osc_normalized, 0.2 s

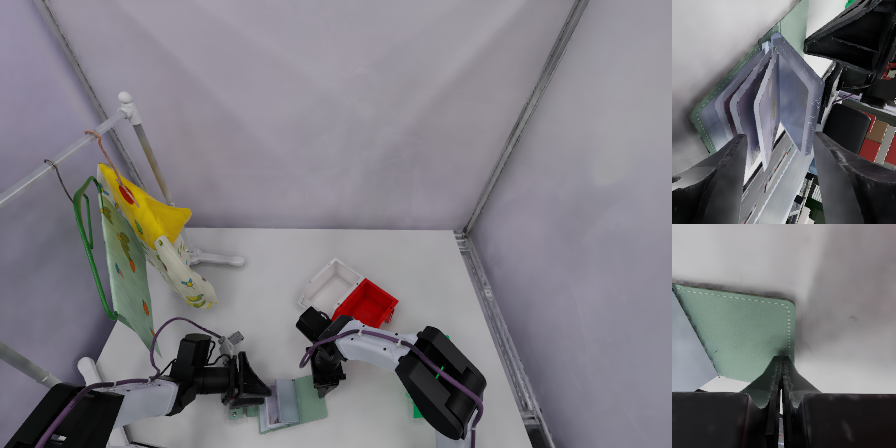R 180 -25 17, -6 22 -97, 19 -96 -23, 0. L 164 116 46, 17 -87 -47, 10 -46 88, 44. Camera -59 -36 893, 68 -3 -73, -1 -100 3

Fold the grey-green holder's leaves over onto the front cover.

[0.000, 0.000, 0.000, 0.000, 0.000, 0.000, 1.00, 0.004, -0.011, -0.013, 0.173, 0.043, 0.003, 0.13]
